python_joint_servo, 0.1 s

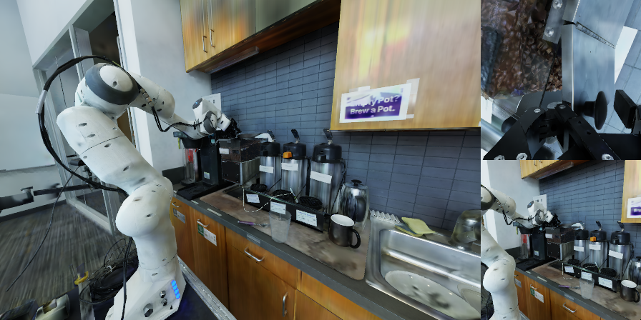R joints -34 -28 47 -133 8 175 89, 613 168 607, 89 0 -46, 44 26 86, 50. Camera -151 -490 625, 75 63 -19, 64 -77 -2
arm.servo_j([-0.594, -0.482, 0.826, -2.326, 0.141, 3.053, 1.546])
arm.gripper.move(0.050)

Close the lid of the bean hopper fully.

arm.servo_j([-0.585, -0.535, 0.813, -2.380, 0.162, 3.096, 1.578])
